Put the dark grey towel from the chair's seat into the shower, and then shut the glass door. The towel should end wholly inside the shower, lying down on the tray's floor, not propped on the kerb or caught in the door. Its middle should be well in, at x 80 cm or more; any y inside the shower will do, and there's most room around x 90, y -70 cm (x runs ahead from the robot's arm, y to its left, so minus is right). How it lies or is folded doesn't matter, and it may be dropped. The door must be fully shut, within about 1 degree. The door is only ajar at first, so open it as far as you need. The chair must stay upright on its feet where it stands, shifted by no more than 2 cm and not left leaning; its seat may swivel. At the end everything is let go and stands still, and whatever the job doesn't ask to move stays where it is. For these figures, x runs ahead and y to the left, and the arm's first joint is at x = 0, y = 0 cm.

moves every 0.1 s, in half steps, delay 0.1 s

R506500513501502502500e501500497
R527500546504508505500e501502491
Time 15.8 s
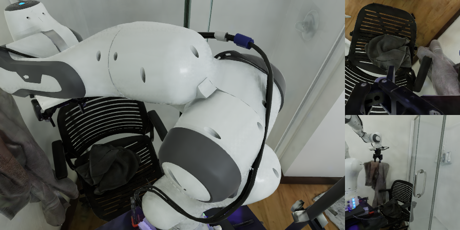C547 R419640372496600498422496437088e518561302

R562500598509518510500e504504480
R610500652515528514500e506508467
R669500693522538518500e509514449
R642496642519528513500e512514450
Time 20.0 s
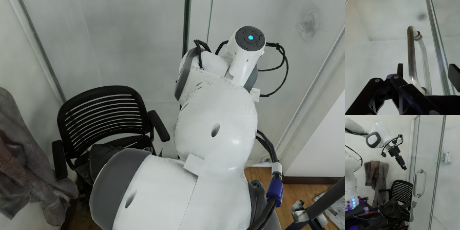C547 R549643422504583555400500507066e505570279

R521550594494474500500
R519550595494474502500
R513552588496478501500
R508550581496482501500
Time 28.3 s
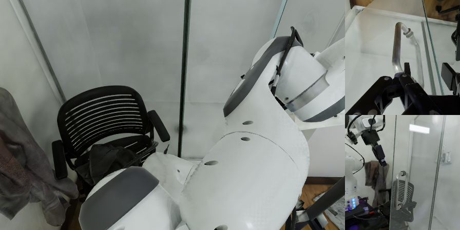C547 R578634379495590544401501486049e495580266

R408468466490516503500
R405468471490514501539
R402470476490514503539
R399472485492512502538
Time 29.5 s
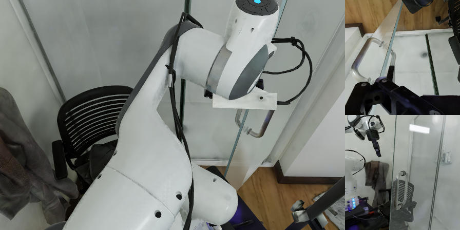C547 R542624375509595530401506512088e473598259

R422494520500498513500
R430494517500496513500
R435492514500494513500
R439490513502494514500
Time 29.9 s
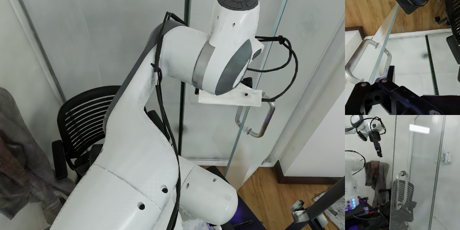C547 R536624377510595528401506516088e472599260

R439488513502492514500
R441488512502492514500
R441488512502492512500
R443486511500492513500
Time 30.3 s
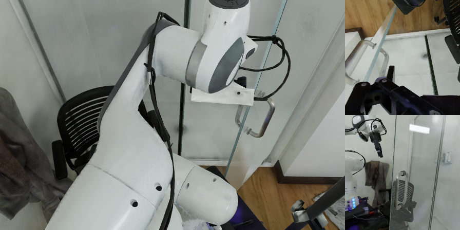C547 R532624378511595528402506517088e471599260

R443486511500492513500
R446484508502492512500
R452484508502490514500
R456484507502490514500
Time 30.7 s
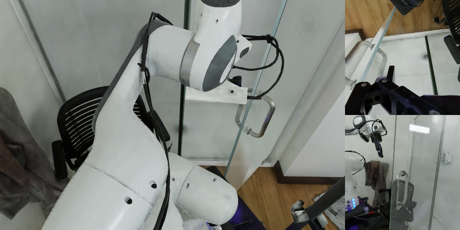C547 R530625379511596527402507518088e471600260

R459484504502490514500
R459484504502490514500
R459484504502490514500
R468486504502490512500
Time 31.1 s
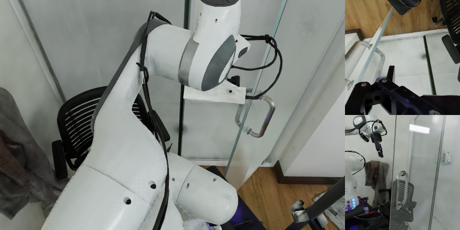C547 R528624379509596527402505518088e471600259

R480490504500492508500
R492496502500496506500
hold
R503502503
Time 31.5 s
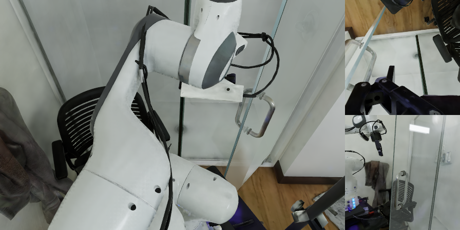C547 R524622379505596529401500514088e473600258

R505504503
R506504505
R506504505
R506502505
R505502503
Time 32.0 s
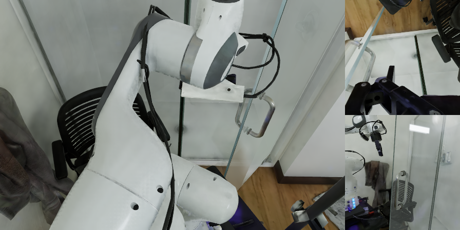C547 R524623379504596528401500514088e473599258

R503498503
R503496503
R503496501
R503496501
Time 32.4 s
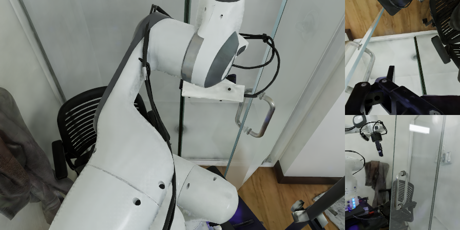C547 R524623379503596528401499514088e474598259

hold
hold
hold
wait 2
R503502503e500500500
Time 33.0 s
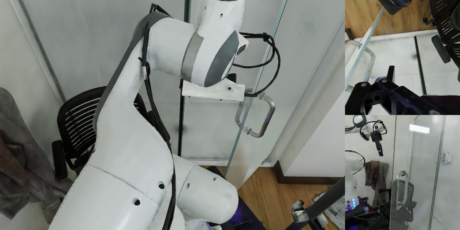C547 R524623379503596528401499514088e474598259

R500502513499498498500e509490501
R498502526500494500500e525474505
R493502544498492501500e545454509
R486504563495488504500e569430519
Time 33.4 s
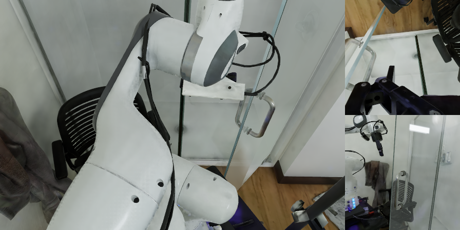C547 R525622381504596528401500514088e474597260

R475508583494484506500e593408530
R465514603492482509500e612392545
R453522619488480510500e626380563
R442532631486480509500e633376586
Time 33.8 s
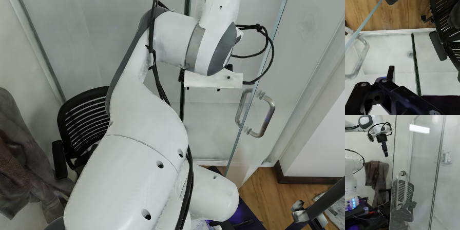C547 R523624391501596528400500506088e482588264

R429544641486480509500e635376611
R414560648483478505500e630382638
R398576651482478503500e619392662
R377594651482476501500e603406684
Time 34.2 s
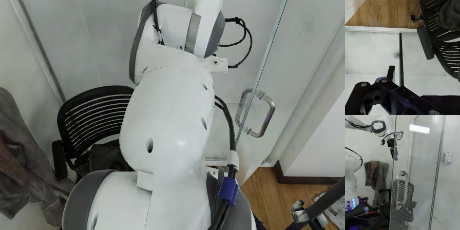C547 R512630411494597523400495494088e497572277

R357612647483476499500e579424702
R339632636484474496500e552444716
R322650620484474495500e524464721
R309664599485474492500e493486722
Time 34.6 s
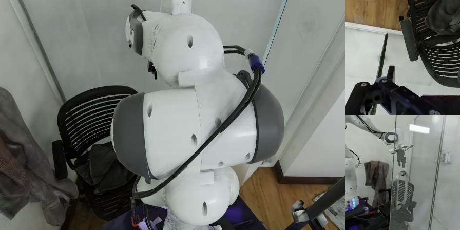C547 R491647431490598515402493481088e508561304

R298678579486474490500e464508716
R295688555488472489500e437528704
R354634535493482490500e448528642
R354636516495482491500e432540626
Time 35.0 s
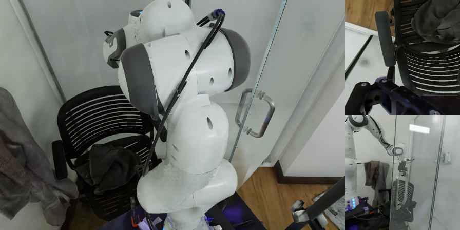C547 R463674442490599507406493467088e504561333

R351642498497480490500e419550611
R336660477498476488500e400562604
R330678456498474486500e384576599
R339686445498476486500e377586588
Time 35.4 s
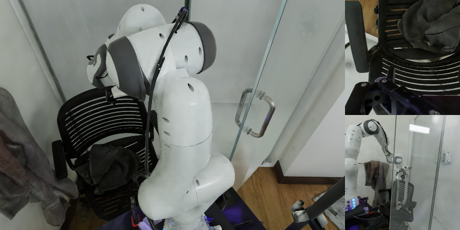C547 R441697440492600502410493458088e493568351

R358678441500478487500e378590571
R382660442502480487500e388586551
R406634445503482489500e404578534
R424604452503484491500e419564517
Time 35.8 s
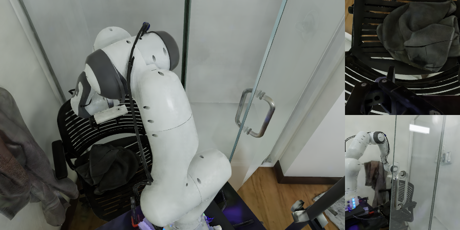C547 R421725430496600498415496448088e477580363

R443574463506488492500e439546504
R461542476506492494500e457528497
R476514489507494496500e474512491
R484496496507496496500
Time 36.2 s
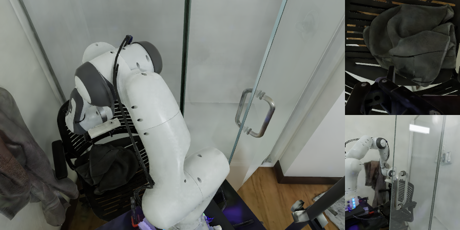C547 R414738423499600497418497443088e469588366

R489488499507498496500
R491488499507498496500
R490488495507498496500
R489490493505496496500
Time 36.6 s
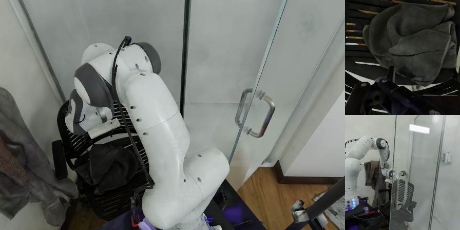C547 R413739424499600497418497443088e468589367

R489490491505498496500
R493490492
R499490496
R504492501
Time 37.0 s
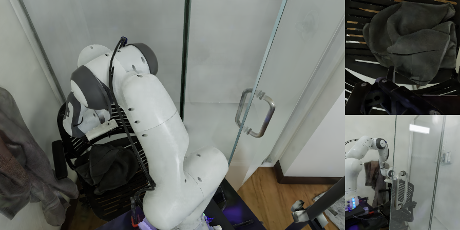C547 R411738423500600500419500442088e466589365

R507492502
R508494500
R507498496
R506500494
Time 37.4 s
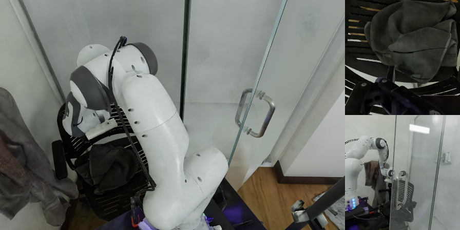C547 R411737424501600501419501442088e466589365

R506500492
R505500494
R503500495
R499498498
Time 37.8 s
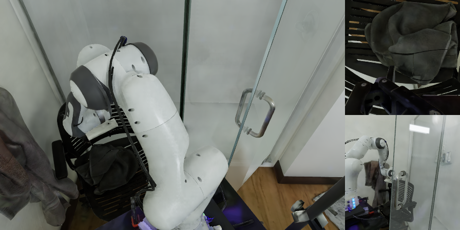C547 R412738423501600500419501442088e466588364

hold
hold
hold
hold
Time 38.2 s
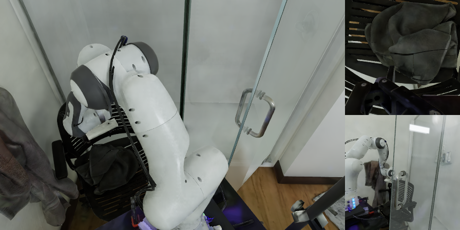C547 R412737423501600500418501442088e467588364

hold
hold
hold
R497518505506500505500
R495536510511498509500
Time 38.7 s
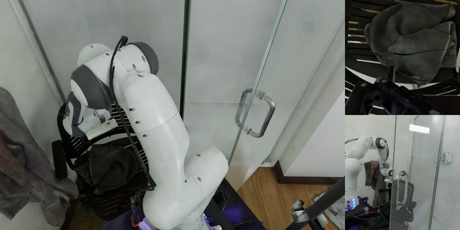C547 R412737423500600500419500442088e467588365

R490560516519498515500
R489582520524498518500
R487602525527500521500
R486612529529500520500
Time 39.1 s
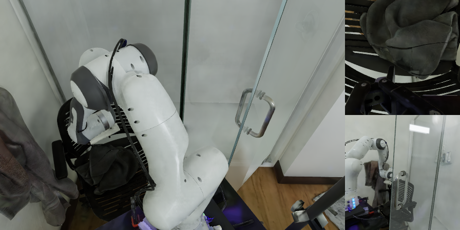C547 R410742425492599509419499441088e465591366

R485616532531500520500
R483618534531500520500
R481614533528500516500
R477612534528502515500
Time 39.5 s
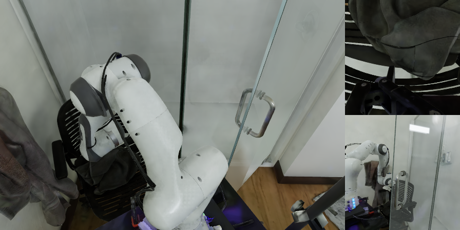C547 R409756427481596522420498441088e459603371

R476606537524502511500
R476602537522502510500
R477600534517502507500
R481596533514502506500
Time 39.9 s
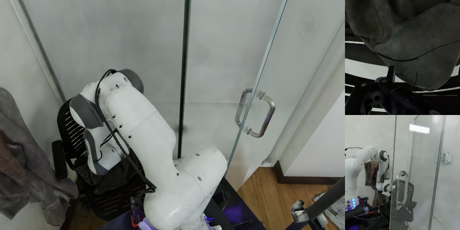C547 R407769429474592530420497440088e454618374

R483596533512502505500
R487594531511502503500
R488594529509502501500
R489594526509504501500
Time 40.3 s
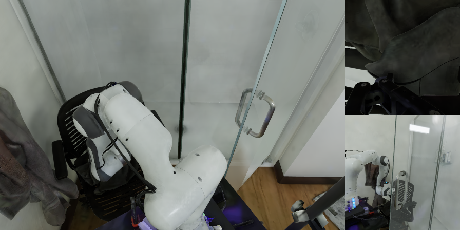C547 R406781430472590532420497440088e452631375

R491584526508504500500
R493576523508504500500
R494554523508504500460
R496538520508504500460
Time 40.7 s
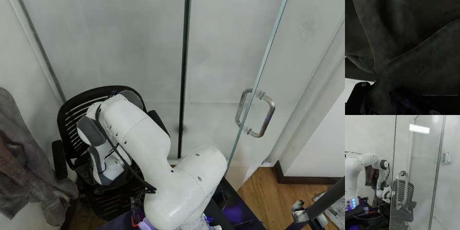C547 R405790431472590533420497440087e451640376

R497524518508504500460
R501520516506504498460
R506522513505504496460
R508524512505504496460
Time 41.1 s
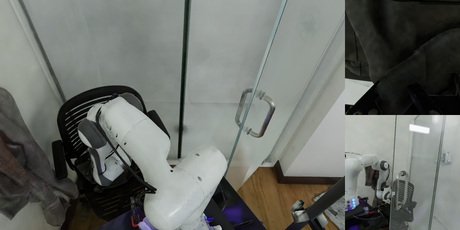C547 R403791432471589534420497440041e451643375

R507524508505502496466
R501522502503500497481
R499518496502500499482
R499514496500500500483
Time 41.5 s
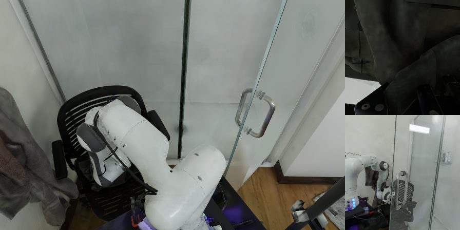C547 R404793434473589537419500441018e450645374

R501512496498500501483
R501510496
R500510494
R500510494
R500510494
R502496493
R501480491
R503454491
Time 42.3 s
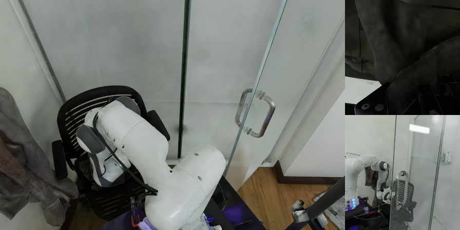C547 R404793434473589537419500441018e449645373

R505426488
R508388485
R512356479
R520326477
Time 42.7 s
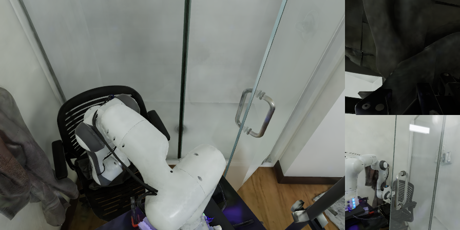C547 R403788435472588538419500441016e449641373

R523354474
R528346470
R533340471495496497490
R534326475497496497490
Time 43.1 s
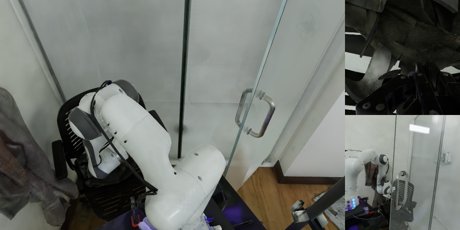C547 R404772435472588538418499442015e450625372

R531352478497494497490
R534342481497494497490
R538334480497494499490
R541324483497492499490
